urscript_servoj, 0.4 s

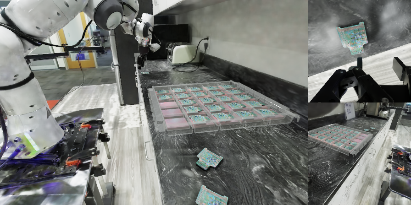R joints 18 58 46 -72 -27 116 -93, 462 592 62, -18 16 -97, -47 -88 -6, 55. Camera 334 -521 324, 17 88 -45, 98 -21 -3
servoj([0.3150, 1.0196, 0.8074, -1.2528, -0.4638, 2.0223, -1.6307])
rq_move(95)

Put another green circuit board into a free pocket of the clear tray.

servoj([0.5008, 1.2506, 0.8154, -0.7978, -0.4881, 1.8020, -1.9052])
rq_move(94)
